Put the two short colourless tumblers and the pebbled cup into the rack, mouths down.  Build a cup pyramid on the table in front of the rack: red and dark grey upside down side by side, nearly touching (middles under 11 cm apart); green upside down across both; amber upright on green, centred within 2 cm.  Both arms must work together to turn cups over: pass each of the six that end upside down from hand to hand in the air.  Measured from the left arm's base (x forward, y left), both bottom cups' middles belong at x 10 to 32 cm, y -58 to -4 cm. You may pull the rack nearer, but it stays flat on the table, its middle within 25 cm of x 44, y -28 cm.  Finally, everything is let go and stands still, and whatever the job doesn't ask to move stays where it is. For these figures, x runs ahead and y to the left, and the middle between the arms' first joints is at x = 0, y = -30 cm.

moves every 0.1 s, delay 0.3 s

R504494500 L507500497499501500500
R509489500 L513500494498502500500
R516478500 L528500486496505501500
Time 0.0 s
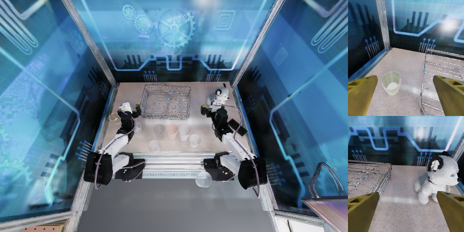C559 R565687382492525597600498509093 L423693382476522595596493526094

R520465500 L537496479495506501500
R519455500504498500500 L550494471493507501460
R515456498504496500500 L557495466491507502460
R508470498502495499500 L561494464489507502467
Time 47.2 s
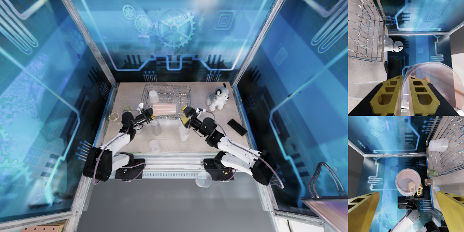C559 R511672355425501566501600499092 L476680364585499552499400500008

R468481519495500506500
R475481517496501505500
R481483515497502505500
R489483511499502505500
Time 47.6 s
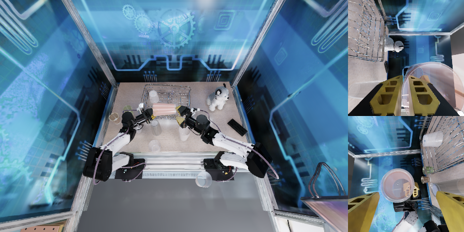C559 R502675358423508563502599490092 L476680364585500552499400501008

R493486509500502504500
R496487507501502503500
R497485506501502503500
R497484505502502504500
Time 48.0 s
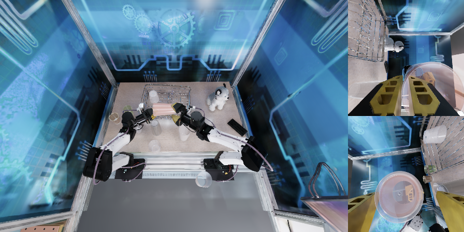C559 R497674361423510563501599486092 L476680364585500552499400501008

R497484505502501503500
R497486505502501503500
R498487505501501503500
R499492503
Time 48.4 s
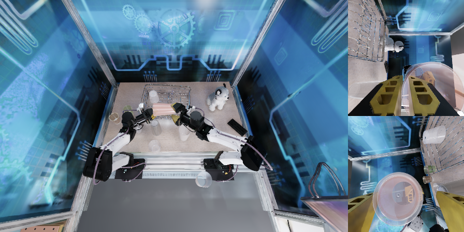C559 R497674361424510564501599486092 L476680364585500552500400501008

R500497502
hold
hold
hold
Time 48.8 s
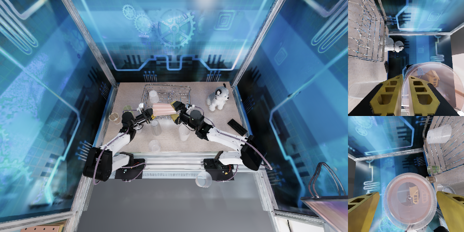C559 R496671362424507564498599487092 L476680364585500552500400501008

hold
hold
R500499500501500500460
R500499500501500500460
R500500500500500500460
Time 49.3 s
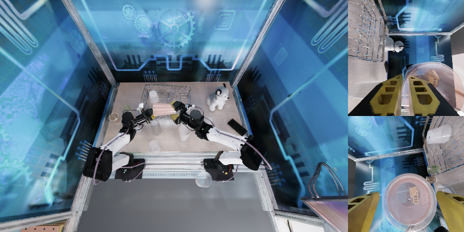C559 R496671362424507564498599487092 L476680364585500552500400501008

R501498500501500500460
R501498500501500500460
R500498499501500500460
R500498499 L500502500499500500535
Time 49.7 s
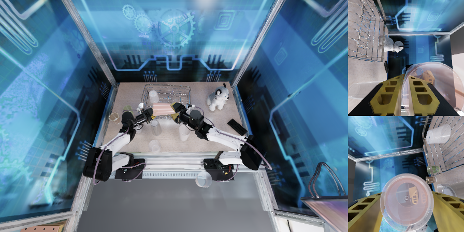C559 R496671362424507564498599486066 L476680364585500552499400500008

L500502500499500500535
L500502500499500500525
hold
hold
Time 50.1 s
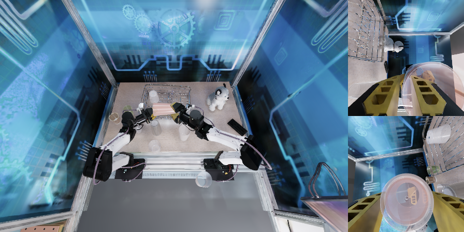C559 R496671362424507564498599486066 L476680364585500552499400500040

hold
R502499500 L495502498
R503499500 L489502497
R505499498501499499490 L477502494500500502500
R506499496501499497490 L469505490499500505500
R507499491502498491490 L465510485498502511500
R507499486502497485490 L465515482496503517500
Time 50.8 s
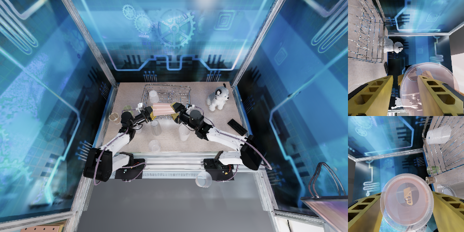C559 R496671362424507565499599487066 L473678365584498554499400498041

R503499480503495475490 L470518483494504525500
R499499476504495469490 L475519483494504531500
R496503472505494462490 L480525481493505535540
R498512470505494458490 L480534479490503538540
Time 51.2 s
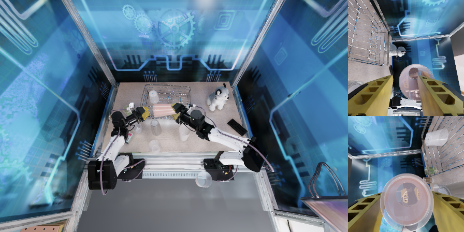C559 R498670361424513564509599490066 L459676363580508559514401495041

R502519472504496454490 L478541478489501540532
R504524474504497452490 L475546480489500542513
R504529475504498450490 L472553481489498542507
R507532476504498448490 L470555483490498543500
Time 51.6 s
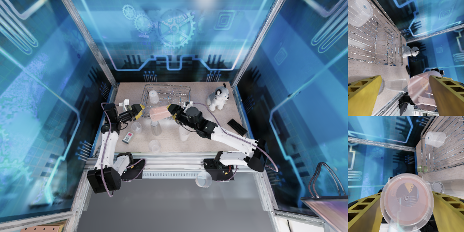C559 R493662351426529561537593502066 L453675361573534559547412491086

R511538478504498448490 L469559484492498543500
R515542481505498448490 L469558485494498543500
R520557486506499448490 L467559486496498543500
R522569490507498448490 L466563485495497543500
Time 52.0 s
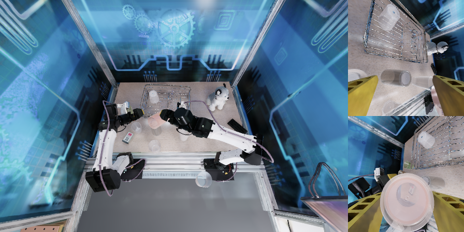C559 R488663343438551560569571511066 L445687358551562559578438497092

R523576495507498451490 L467555489496496539500
R523574499507498456490 L468546494499496535500
R523562501506499464490 L472531498501496528500
R524554501505500469490 L477522500502496521500
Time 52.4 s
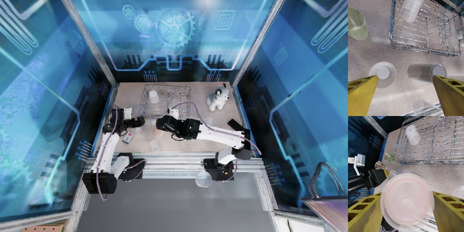C559 R487678338461569561591536519066 L438704353524579556596473498092

R523538501504500476490 L484512501502497514500
R522526500503501481490 L489509501501498509500
R521520500502501485490 L493508500500498505500
R520518499501501486490 L496508498499499504500
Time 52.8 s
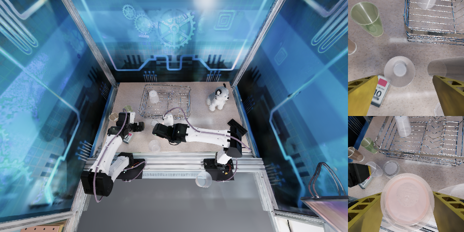C559 R488691339475573564597514522066 L433711353505582557600495499092

R520518498501501486490 L497509497498499503500
R520518498501501486490 L498509497498499502500
R520518498501501486490 L498508497
R519517498500501487490 L499506498
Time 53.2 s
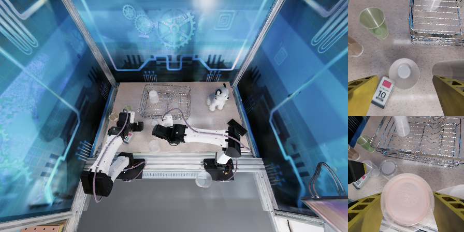C559 R488692339476572565597512522066 L432711354502581558600498500092

R516513499499501490490 L499503499
R511507499499501494490
R507503499500501497490
R503501500
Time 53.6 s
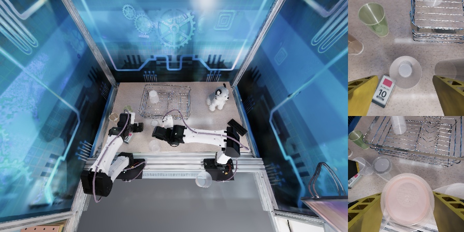C559 R492696339483574565598504522066 L431713353500582557600499500092

hold
hold
hold
hold
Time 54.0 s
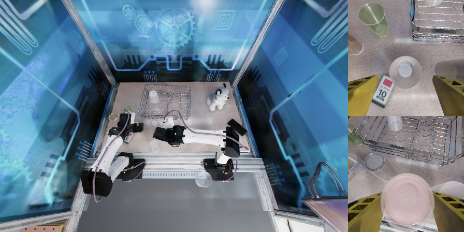C559 R494696339486574565598500521066 L431713353500582557600499500092

R497505502 L500504501
R495511504501500503490 L500509503
R490525510502500504490 L500518507
R484535515502500505490 L501525511
R479534517502500506490 L501526514
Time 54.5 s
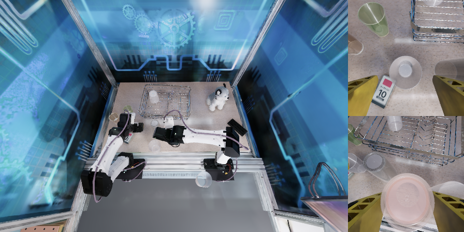C559 R494698339486575565598499521066 L431714353500582557600499500092

R477528518502500507490 L500521516
R480515514502499508490 L500512515504501499500
R483507511502499508490 L500505514504501499500
R486501508502499507490 L501501511504501499500
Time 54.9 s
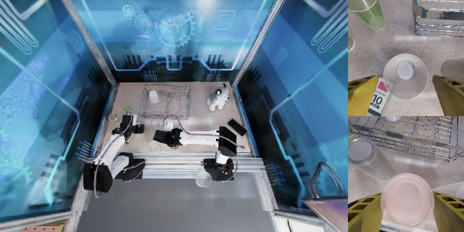C559 R492711341488575565598497521066 L431724354500584554600500500092

R489500507501499506490 L501501508
R492500506501499504490 L501501504
R494500506500500504490 L501502502
R494500506500500503490 L501502501
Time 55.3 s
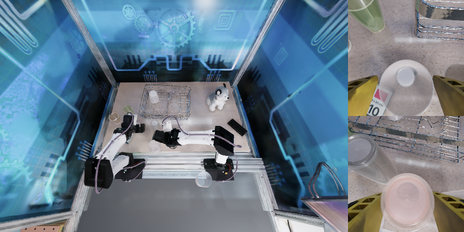C559 R489713342485573566598501522066 L431725357500582557600500501092

R494500505500500503490 L501502501
R495500504500500503516 L501501500499502500460
R495499502500499502516 L500501500499501500460
R497499500500499502515 L501500500499501500460
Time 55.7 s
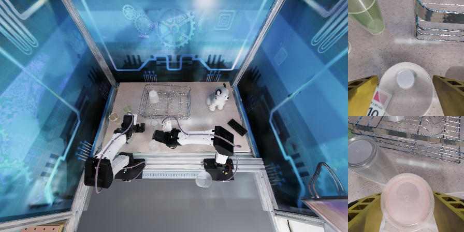C559 R489713343485573567598501521066 L431725358500581558600500501092

L501500500499501500460
L501500500499500500460
R501501498 L501500499499500500460
R501501498
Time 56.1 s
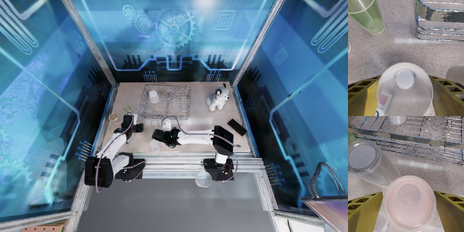C559 R487713344482572568598504522081 L431725358500582558600500500071

R501501498
R501501498
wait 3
R501494498 L500496499
R502489496 L499492499
R502477494 L499480499500500497490
R503465492499501502500 L500469501502500495490
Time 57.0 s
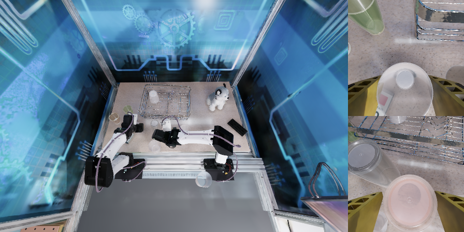C559 R488713344482572567598504522081 L431725358500582557600500500071

R501451493500502509500 L502450503504499488490
R499442493500503516500 L504438503506499482490
R498445497500505523500 L509435501506498474490
R496451501499506529500 L516439499504499467490
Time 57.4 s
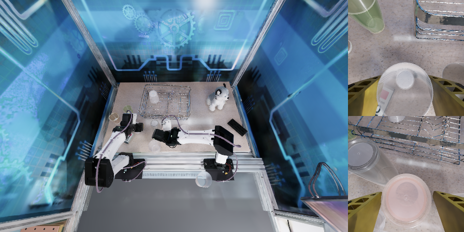C559 R489709343484573566598502522081 L431719358503583555600496501071

R493459507499507535500 L525450497503500462490
R490465511499508540500 L531456498503500458490
R487467515499509544511 L536463500504501457490
R483463516499508547511 L537462503505500456490
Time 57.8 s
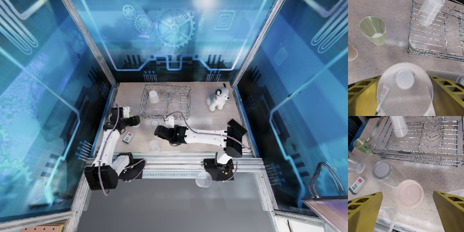C559 R489696342470568567595524519081 L431700360521577561595470505071

R480458516500508549506 L537458506507499455490
R480452516500508551500 L535455509509499455490
R480449516500507552500 L533455509510498456490
R482448516501507552500 L532455509510498456490
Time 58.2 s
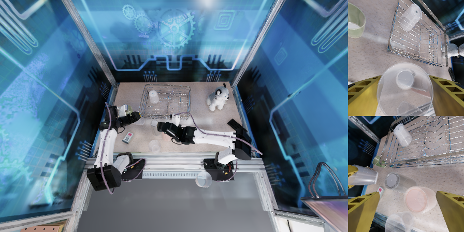C559 R489693347455556569583555509091 L440692360548563561576435508071

R483446516501507553500 L531453509511498457490
R484444515501507553500 L530449509512498457490
R486445514502506551500 L527449507513499462490
R488448514502506547500 L522449506513499466490
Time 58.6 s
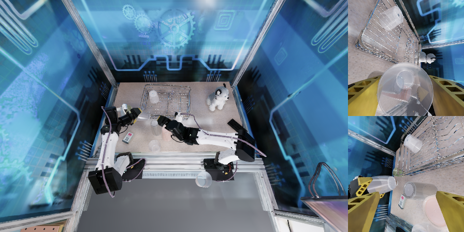C559 R486687351443537574556583502091 L448686363564538567542410511071

R491459512501505539500 L515453504513499475490
R493467510501504532500 L509459502513498482490
R497474507501503524500 L502468502511497489490
R499479506501503517500 L500478501509497493490
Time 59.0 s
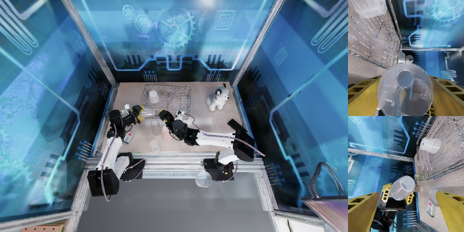C559 R482676355438513577520598500091 L457678364572514568510401510071

R501484505501503512500 L498485500508498496490
R501488504501502509500 L499489500507498498490
R501491504501502507500 L499491499507498499490
R501492504501502506500 L499492499506498499490
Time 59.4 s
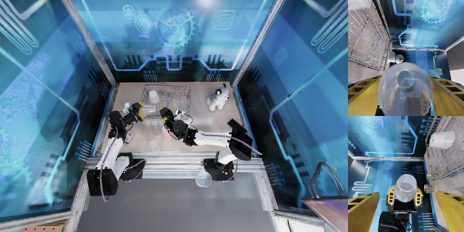C559 R481672356438504578506600499091 L458673365572505569501400506071

R501495503500502505500 L499492499506498499490
R501496502500501503500 L500491499506499500490
R500498501 L500491499505499500490
L500494498504500500490
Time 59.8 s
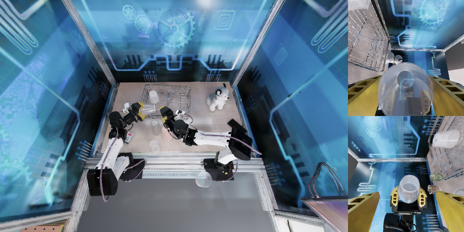C559 R481670357439501579501600500091 L457673365571503570500400505071

L500497499
hold
hold
L500502500
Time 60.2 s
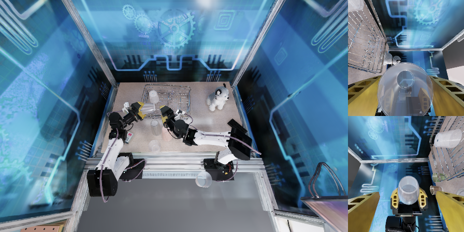C559 R481670357439499579499600500091 L457670365571499571500400499071

L500502500
L500502500
L500502500
L500502500
L500502500
L500502500
L500502500
R495500501
R491499503500501500500
R481498507 L500502500
R473491511501502502500
